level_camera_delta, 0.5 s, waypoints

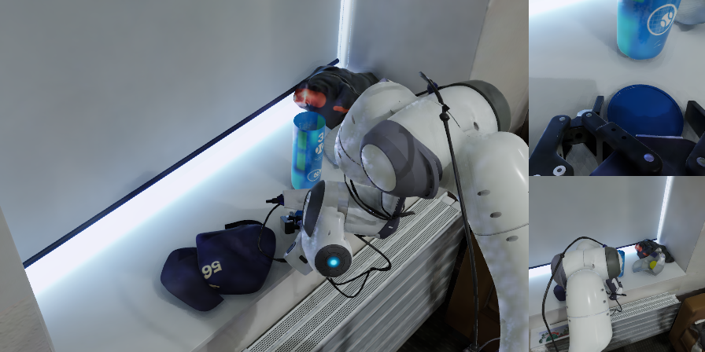R 114 1073 1069, -5 50 87, 100 -1 7, 88. Camera 1081, 0 66 75, 100 0 0

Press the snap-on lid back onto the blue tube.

R500500499499500501460
